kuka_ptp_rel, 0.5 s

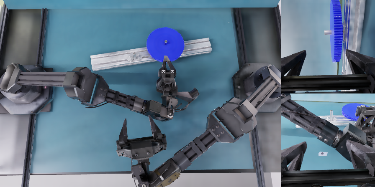R joints 38 57 -51 -67 116 105, -154 21 164, 95 12 -29, 14 -99 2, 72. L joints -14 64 -37 84 99 -28, 85 -84 79, 100 -1 -3, -3 0 -100, 72. Camera -296 15 954, 28 0 -96, 0 -100 0

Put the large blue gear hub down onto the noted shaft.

R: PTP_REL {A1 2.12, A2 -2.10, A3 -0.87, A4 -2.13, A5 -1.07, A6 -3.10}
R: GRIP(73.4)
L: PTP_REL {A1 -2.08, A2 -0.10, A3 -1.77, A4 -0.61, A5 2.05, A6 1.71}
L: GRIP(72.6)
